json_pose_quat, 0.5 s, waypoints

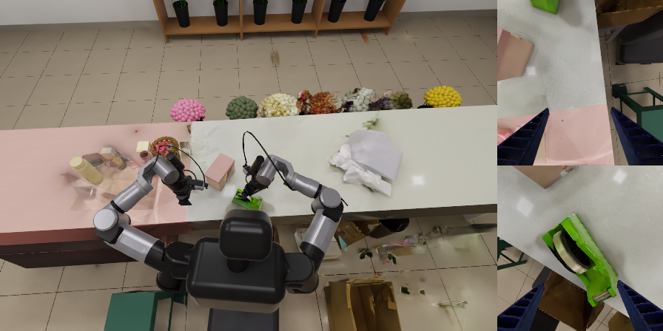R 387 -27 141, 6 30 -95, 60 -78 -20, 88. L 335 260 182, 0 -26 -97, -100 1 0, 78. Camera -113 -43 1298, 50 3 -87, 7 -100 0
{"right": {"position": [0.387, -0.027, 0.141], "rotation": [0.132, -0.939, -0.307, -0.077], "gripper": 0.088}, "left": {"position": [0.335, 0.260, 0.182], "rotation": [0.092, 0.699, -0.703, 0.093], "gripper": 0.078}}

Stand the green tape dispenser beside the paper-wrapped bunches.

{"right": {"position": [0.377, -0.040, 0.128], "rotation": [0.142, -0.812, -0.535, -0.184]}, "left": {"rotation": [0.092, 0.698, -0.704, 0.092], "gripper": 0.080}}
